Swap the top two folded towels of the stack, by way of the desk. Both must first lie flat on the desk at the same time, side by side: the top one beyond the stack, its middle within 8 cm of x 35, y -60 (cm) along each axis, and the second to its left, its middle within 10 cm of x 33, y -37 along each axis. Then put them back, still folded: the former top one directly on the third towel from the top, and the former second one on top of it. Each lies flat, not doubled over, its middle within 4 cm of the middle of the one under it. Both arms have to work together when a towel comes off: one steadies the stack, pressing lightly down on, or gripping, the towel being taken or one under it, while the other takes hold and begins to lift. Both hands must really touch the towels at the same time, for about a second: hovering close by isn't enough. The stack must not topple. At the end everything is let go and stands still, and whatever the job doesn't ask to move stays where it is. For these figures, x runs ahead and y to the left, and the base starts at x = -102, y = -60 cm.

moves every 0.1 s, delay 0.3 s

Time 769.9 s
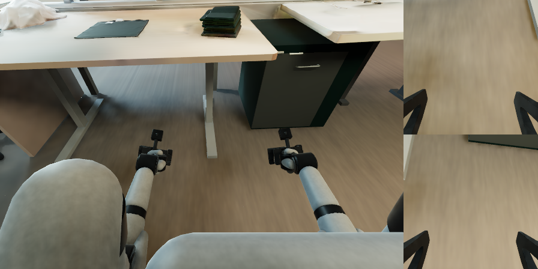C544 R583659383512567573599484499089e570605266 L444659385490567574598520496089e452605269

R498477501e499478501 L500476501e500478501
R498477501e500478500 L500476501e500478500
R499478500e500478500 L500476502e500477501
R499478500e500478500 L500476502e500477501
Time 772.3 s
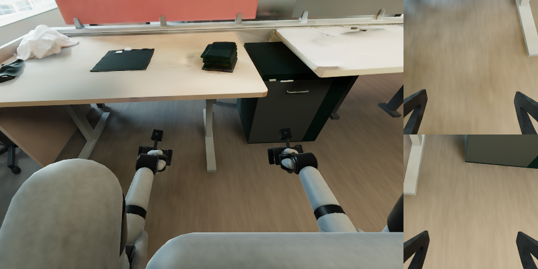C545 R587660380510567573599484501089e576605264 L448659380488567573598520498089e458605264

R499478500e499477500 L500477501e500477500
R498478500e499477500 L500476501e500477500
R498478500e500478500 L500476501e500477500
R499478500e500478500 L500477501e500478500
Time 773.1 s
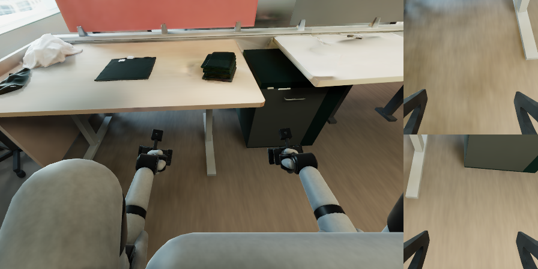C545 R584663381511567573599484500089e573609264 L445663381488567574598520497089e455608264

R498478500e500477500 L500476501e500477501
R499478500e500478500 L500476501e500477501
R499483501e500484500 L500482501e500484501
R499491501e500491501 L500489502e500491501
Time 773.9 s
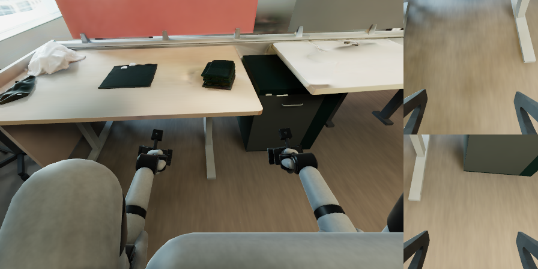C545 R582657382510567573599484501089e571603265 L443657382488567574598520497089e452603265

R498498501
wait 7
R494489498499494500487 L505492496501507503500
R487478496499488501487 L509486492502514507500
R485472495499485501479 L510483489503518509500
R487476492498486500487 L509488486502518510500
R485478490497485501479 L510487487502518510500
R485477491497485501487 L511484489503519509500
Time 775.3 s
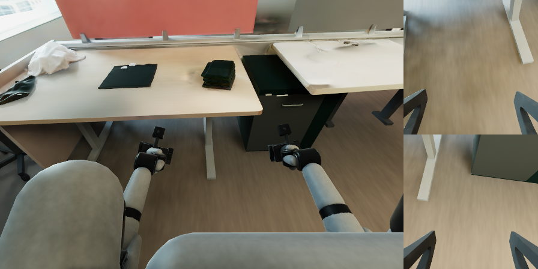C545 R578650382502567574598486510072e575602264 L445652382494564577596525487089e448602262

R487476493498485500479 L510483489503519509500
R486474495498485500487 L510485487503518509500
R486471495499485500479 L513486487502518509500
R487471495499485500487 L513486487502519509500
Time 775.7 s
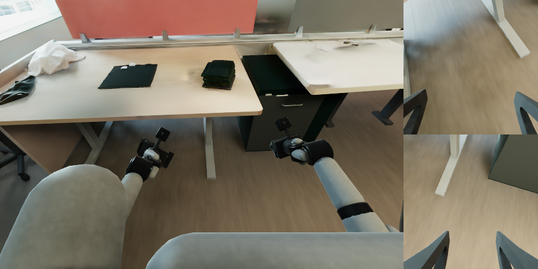C545 R571641379486569571594488531045e584599261 L449645378505561579586538466089e437598256

R486473494498485500481 L512485488502519509500
R486473495498486500489 L511485488503519509500
R486471496499486501486 L512486487503519509500
R486471495499485501493 L512486486502518509500
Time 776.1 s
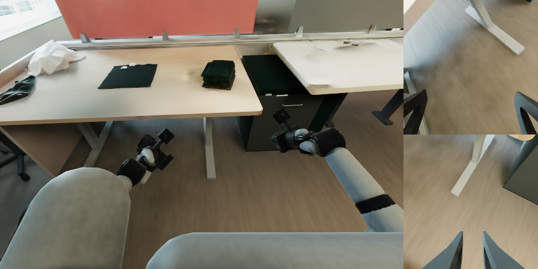C545 R565630377471570565586490550017e593593262 L453638374517559579570549448089e427592253

R486472494498485500500 L511485487502518509500
R486471495499485500500 L511483488503519509500
R485470496499485501500 L509483489503518510500
R486470496500485501500 L509483489503518510500
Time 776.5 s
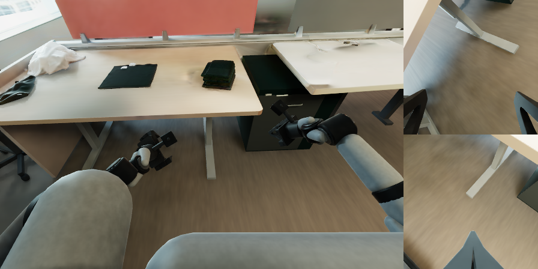C545 R559620375457571556575493566000e599585265 L458632370530559575549558435089e419584251

R485470496500485501500 L511483489503518509500
R485470496500485500500 L510482490503518509500
R484470495499484500500 L510481490503519509500
R486470496499485501500 L510480490503519510500
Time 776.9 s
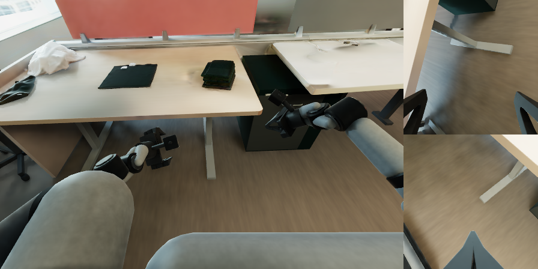C545 R552609373446571545560496580000e604577269 L462626366541560569525565428089e413575251

R488470497499486501500 L509481490504518510500
R488472496499486501500 L511481490504518509500
R487471496499485501500 L510482490503518509500
R487470497499485501500 L511481490503519510500
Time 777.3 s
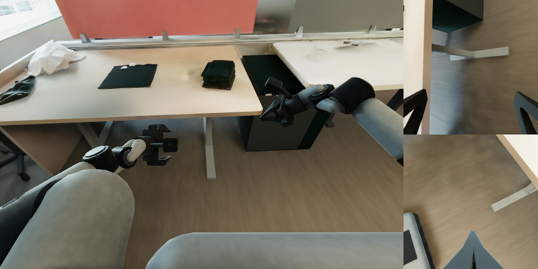C545 R545598370437571531542498591000e606569273 L466620362549563560499570428089e409566253

R493481499500491500500 L511480490504519510500
R498492501 L510480490504518509500
L510480490503518509500
L510481490503519510500
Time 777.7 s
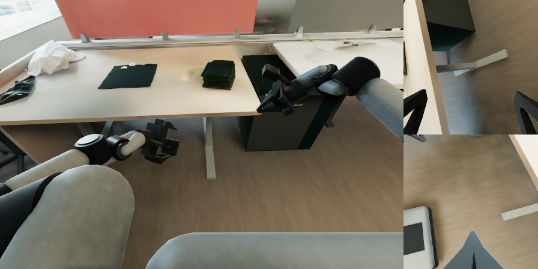C545 R540587368431571517524500597000e607562278 L470613358555567549473571435089e407559255

L509482492504517509500
L507486493503513507500e500489507
L505491493501511505500e500491506
L502495496500507503500
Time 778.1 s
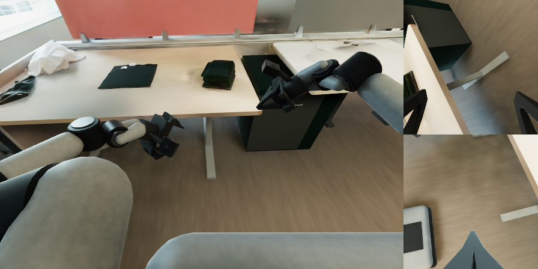C545 R539586369431571516522499597000e607561279 L474605354558572538449569448089e406554258

L501495498501505503500
L504497495501506503500
L505496494501507503500
L505495495501507503500
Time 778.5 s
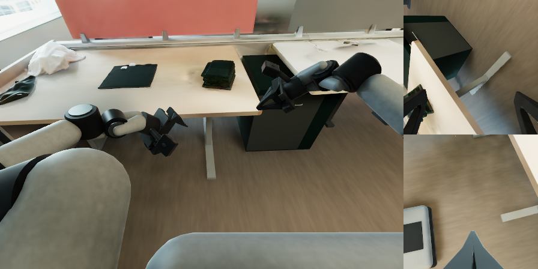C545 R539586369431571516522500597000e607561279 L476601352558575533439566457089e406551260

L503495495500507503500
L502496496500506503500
L502498498500503502500
L501500498
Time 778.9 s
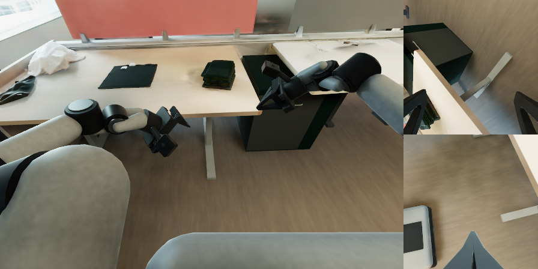C545 R539586369431571516522500598000e607561279 L478599350558576529433565464089e407551261

L501502498
L501502498
L500502498
L500502498
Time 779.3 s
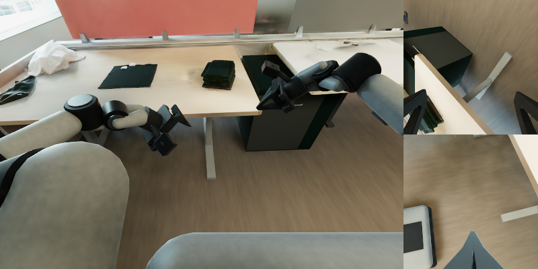C545 R539586369431571516522500598000e607561279 L478598350557577528430563466089e407551262

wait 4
B503503497
B507507494
B510511492
B512513491
B513514491
B513514491
B514514491
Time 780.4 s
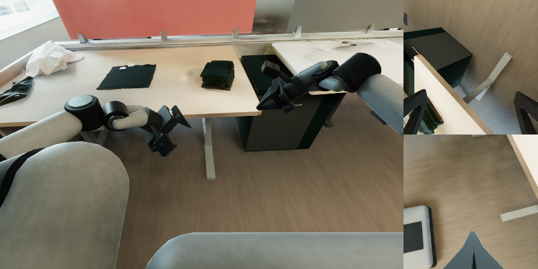C544 R540587367431571516522500598000e607561278 L478599349557578527430563466089e407551261

B514514491
B514514491
B513514491
B513514490
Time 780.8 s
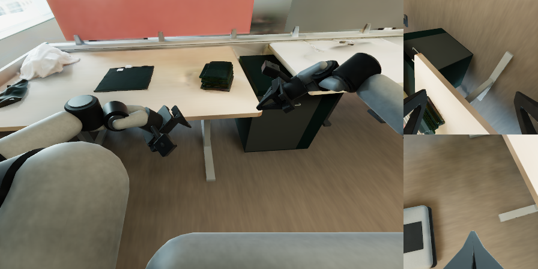C544 R542588371431571516522500597000e609562281 L481600352557578527430563466089e409552265

B513514490
B513514491
B514514491
B514514491
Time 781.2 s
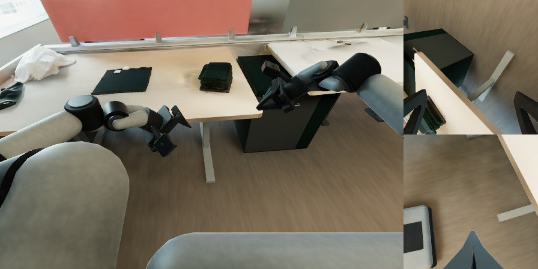C545 R542590369431571516522500598000e609565280 L480602351557578527430563466089e409555263

B514514490
B514515490
B513515490
B513515491
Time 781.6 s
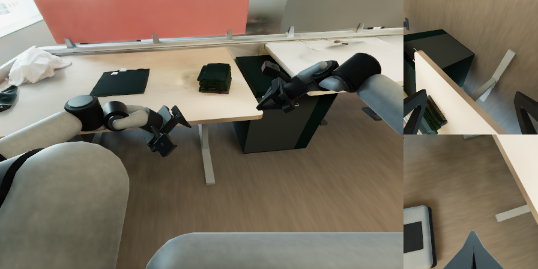C545 R544589370431571517523500597000e610563279 L482601352557578527430563467089e410553265

B513514491
B513514491
B514514491
B514514491
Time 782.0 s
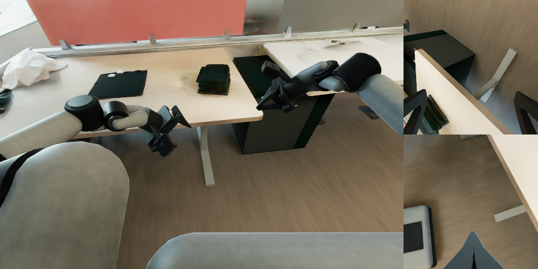C544 R545586371431571516522500598000e612561282 L484598352557578528430563466089e413551264

B514514491
B513514491
B513514491
B513514490
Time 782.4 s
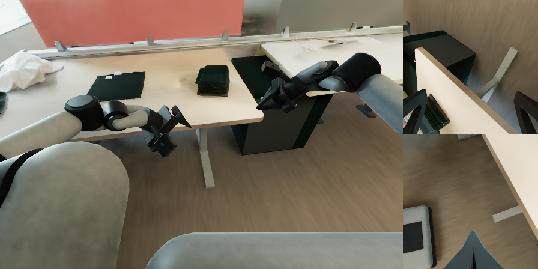C545 R543589368431571517523500597000e610564277 L482601349557578527430563467089e410554262

B513514490
B514514490
B514514491
B514514491
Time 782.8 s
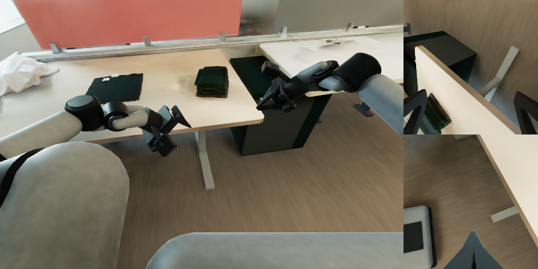C545 R538590368431571517523500597000e604564278 L476602350557578527430563467089e404554263

B513515491
B513515491
B513515491
B513514491
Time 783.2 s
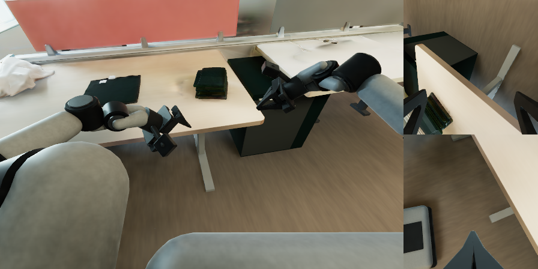C544 R544588369431571517524500597000e610563278 L482600351557578526429563467089e410553264

B513514490
B513514490
B513514490
B514514491
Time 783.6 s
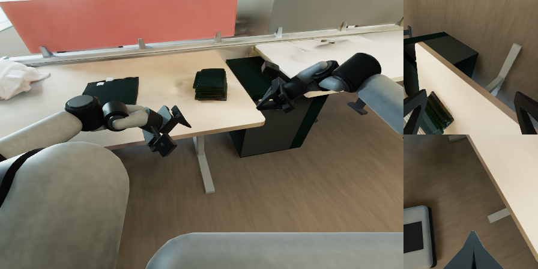C544 R545589368431571516522500597000e613563279 L484601350557578527430563466089e413553262

B514514491
B514514491
B513514491
B513514491
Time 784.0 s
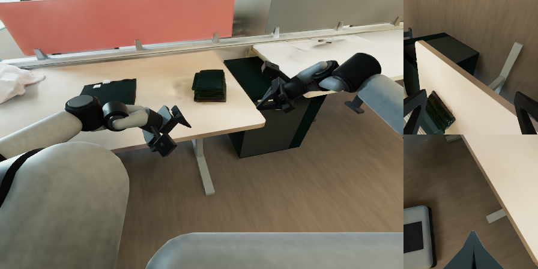C546 R540592366431571516522500598000e608567276 L479604347557578527430563466089e408557260

B513515491
B513515490
B514515490
B514514490
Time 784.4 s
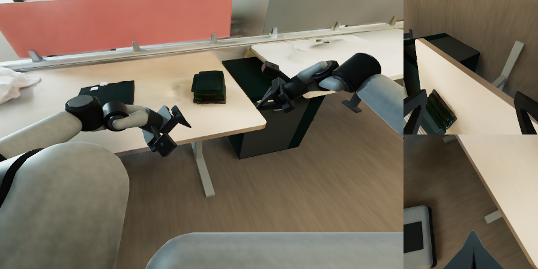C544 R541590373431571516522500597000e608564283 L480602354557578527430563466089e409554267

B514514491
B513514491
B513514491
B513514491
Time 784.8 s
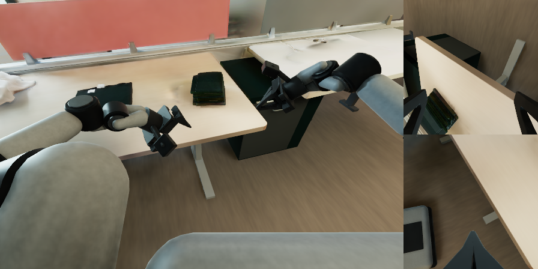C544 R543588370431571516522500597000e610562280 L482600352557578527430563466089e410552264

B513514491
B513514491
B513515491
B513515491
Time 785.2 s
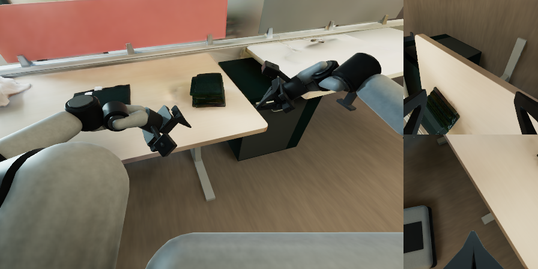C545 R542589369431571517523500597000e608564278 L481602351557578526430563467089e408554264

B513515490
B514514490
B514514491
B514514491
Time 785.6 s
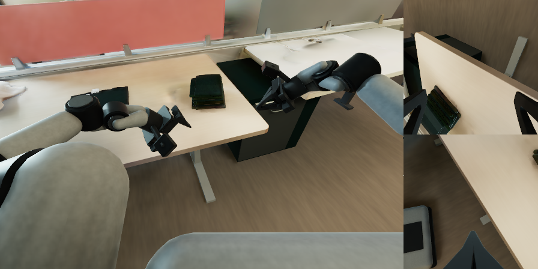C545 R541586372431571517524500597000e606560281 L479598354557578526429563468089e406550268

B513514491
B513514491
B513514491
B513514490
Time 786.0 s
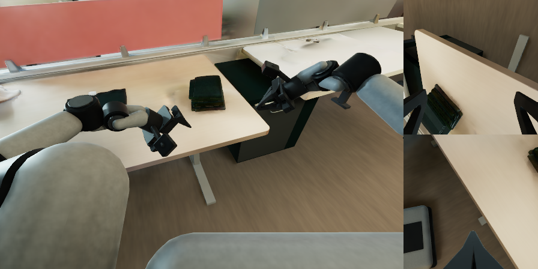C544 R544588369431571516523500597000e611563279 L482601350557578527430563467089e411553263

B513515491
B513515491
B513515490
B513514490
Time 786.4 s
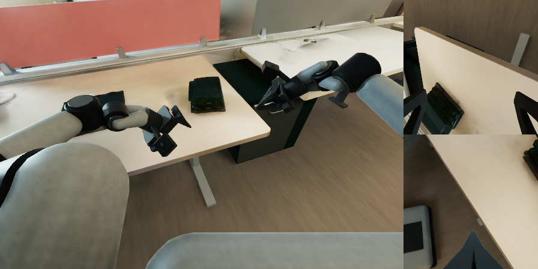C545 R545587367431571517523500597000e611561276 L483599349557578526430563467089e411551262

B514514491
B514514491
B513514491
B513515491
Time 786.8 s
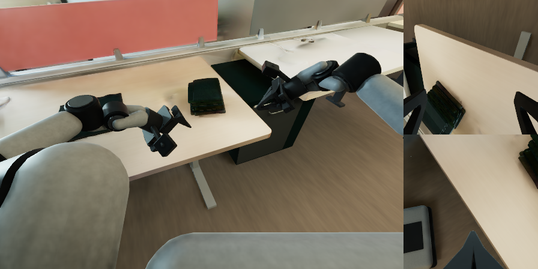C545 R540590369431571516523500597000e606565279 L478602351557578527430563467089e407555264

B513515491
B513515491
B513514490
B513514490
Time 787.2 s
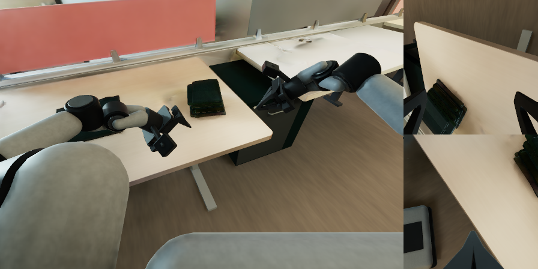C544 R543588371431571516522500598000e611563281 L482600352557578527430563466089e411553264

B513514490
B513514491
B514515491
B514515491
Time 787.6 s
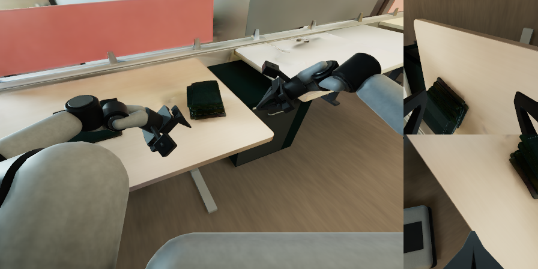C544 R540591372431571516522500597000e607566283 L478604354557578527430563466089e407556266

B514515491
B513514491
B513514491
B513514491
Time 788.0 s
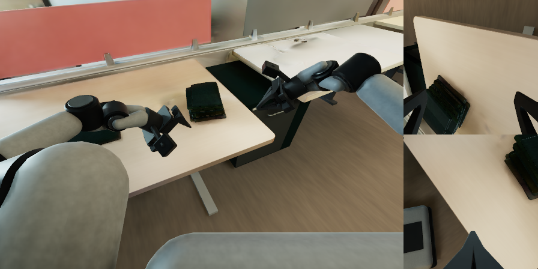C545 R538589370431571516522500597000e605563280 L477601352557578527430563467089e405554265

B513514490
B513515490
B513515491
B513515491
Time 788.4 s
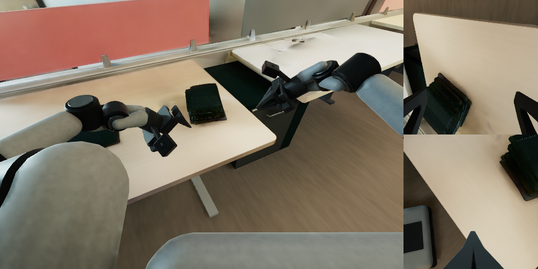C544 R542587368431571517523500597000e609562278 L481599350557578527430563467089e409552263

B513514491
B513514491
B513514491
B513514491
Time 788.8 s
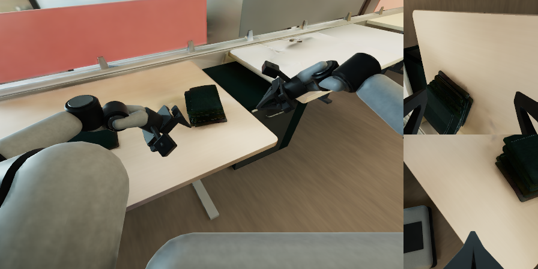C544 R542587369431571516523500597000e609562279 L481600351557578527430563467089e409552264

B513514490
B513515490
B513515491
B513515491
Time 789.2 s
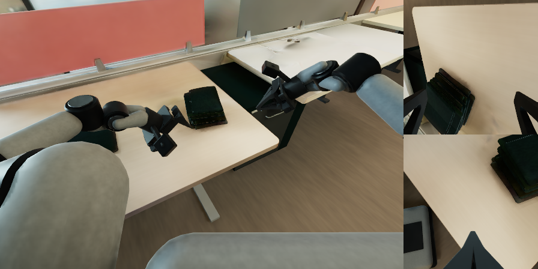C544 R541586368431571516523500597000e608560278 L480598350557578527430563467089e408550262

B513515491
B513514491
B513514490
B513514490
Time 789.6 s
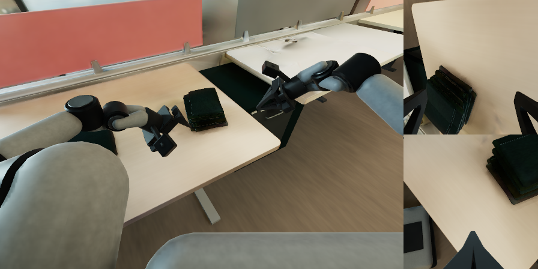C544 R543589370431571516523500597000e610564280 L482602351557578527430563467089e410554264

B513514491
B513514491
B513515491
B513515491
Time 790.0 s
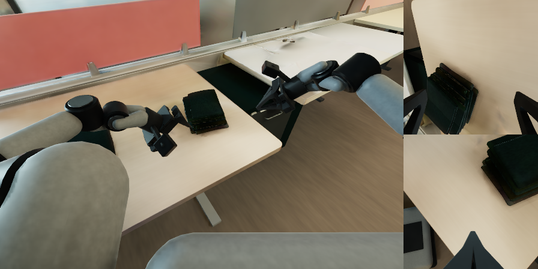C545 R539588367431571515521500598000e606563278 L477601348556578528430563466089e407553260

B513515491
B514515491
B514514490
B513514490
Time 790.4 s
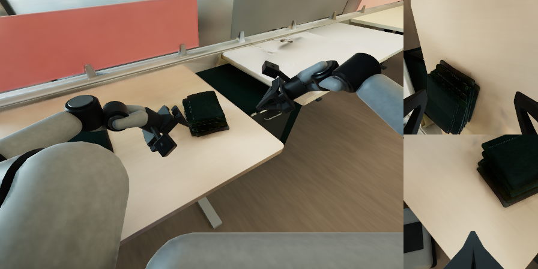C544 R544588370431571516522500597000e611562280 L482600351557578527430563467089e411552264

B513514491
B513514491
B513514491
B513515491
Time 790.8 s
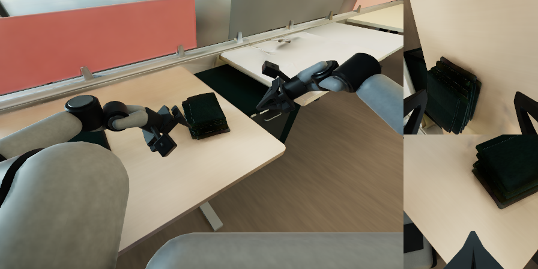C544 R543588370431571517523500597000e609563279 L482600351557578527430563467089e409553264

B513515491
B513515490
B513515490
B513514491
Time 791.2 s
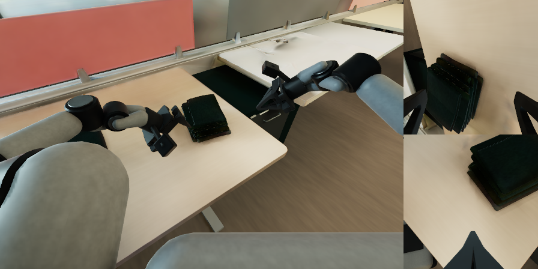C545 R541589369431571516522500597000e608564279 L479601350557578527430563466089e408554263

B513514491
B513514491
B513514491
B513515491
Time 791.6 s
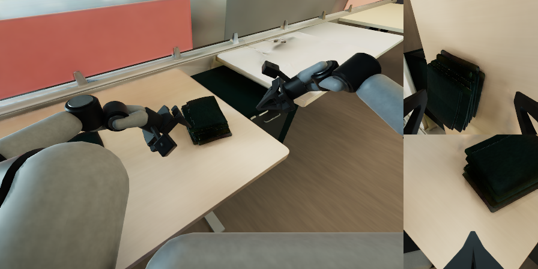C544 R543588368431571516523500597000e609562278 L481600350557578527430563467089e409552263

B513515490
B513515490
B513515491
B513514491
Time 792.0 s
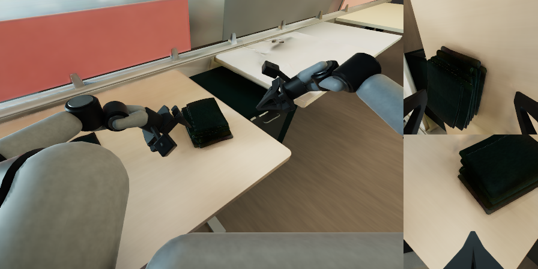C544 R543589370431571516522500598000e611563280 L482601351557578527430563466089e411553263

B513514491
B513514490
B513514491
B513515491
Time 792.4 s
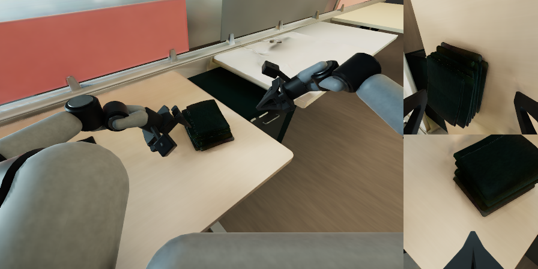C544 R548588370431571517523500597000e615562280 L487600352557578527430563467089e415552265

B513515491
B513515491
B513515490
B513514490
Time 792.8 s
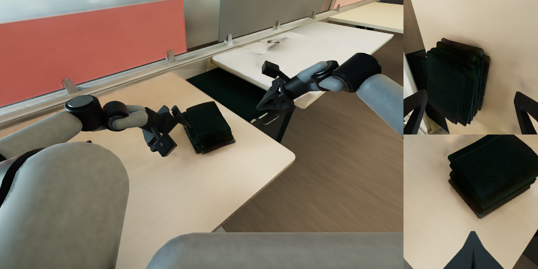C544 R543592369431571516523500597000e609566279 L481604350557578527430563467089e409556263

B513514491
B513514491
B513514491
B513515491
